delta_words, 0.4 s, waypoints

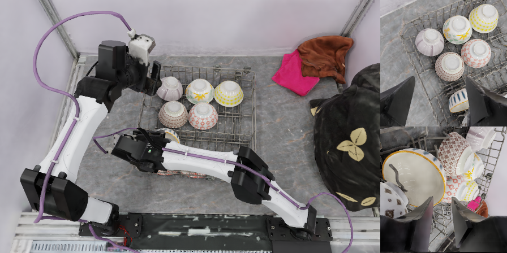R -115 843 419, -9 65 76, 10 -75 66, 29. L -139 683 543, 43 54 72, 86 -1 -51, 73. Camera 978, -2 88 48, 100 2 0

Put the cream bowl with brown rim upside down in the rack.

R right 9 down 2 away 2 tipaway 2 ccw 2 tipright 1 close 1 L right 0 open 1
